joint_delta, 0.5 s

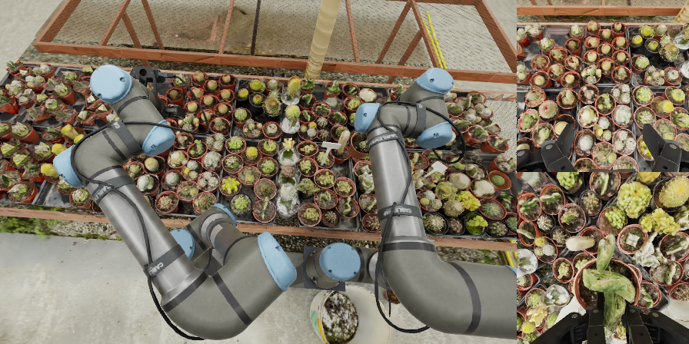R joints -91 -76 -105 -84 97 43, 413 -375 1030, 10 10 -99, -68 -72 -14, 22. L joints -46 -54 -110 -85 72 39, 376 329 1133, 49 1 -87, 1 -100 0, 88. Camera -134 4 1767, 46 2 -89, 7 -100 2

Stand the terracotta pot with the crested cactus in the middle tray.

R506455361684499506478
